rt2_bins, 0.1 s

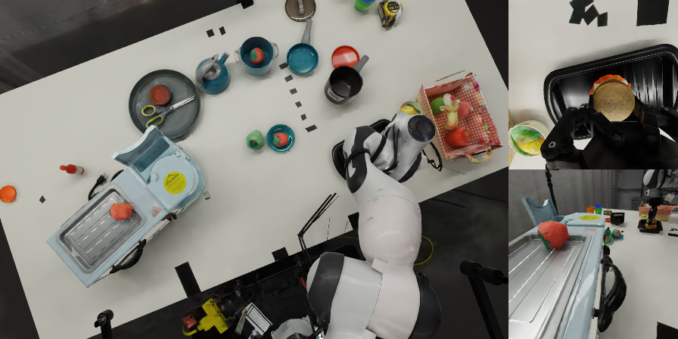R 448 -488 40, -3 -2 -100, 11 99 -2, 66. Camera 462 -56 1141, 8 -3 -100, -39 -92 0

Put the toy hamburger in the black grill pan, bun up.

0 128 128 128 128 128 128 184
